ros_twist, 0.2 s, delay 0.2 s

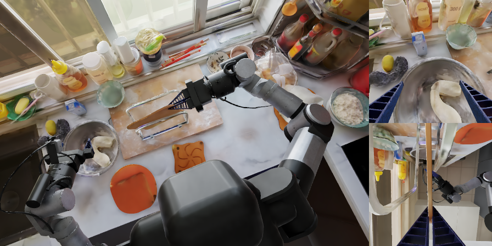R 391 -64 263, 5 96 -28, -100 3 -7, 7. L 435 323 164, 77 -22 -60, -25 -97 2, 103. Camera 132 -9 1065, 22 -10 -97, -39 -92 0

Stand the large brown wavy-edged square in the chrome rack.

right_twist: {linear: {x: 0.002, y: -0.004, z: -0.051}, angular: {x: 0.00, y: 0.00, z: 0.00}}
right_gripper: {position: 0.000}
left_twist: {linear: {x: 0.000, y: 0.000, z: 0.000}, angular: {x: 0.00, y: 0.00, z: 0.00}}
left_gripper: {position: 0.103}
